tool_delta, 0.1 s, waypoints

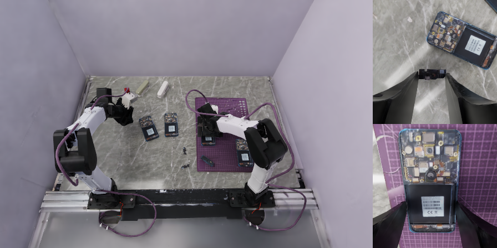R 137 931 506, 1 90 45, 100 -1 0, 71. L -264 861 557, 48 73 49, 72 -1 -69, 41. Camera 954, 2 85 52, 100 -3 0

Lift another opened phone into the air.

R499499500501499500513 L500500500499501501494
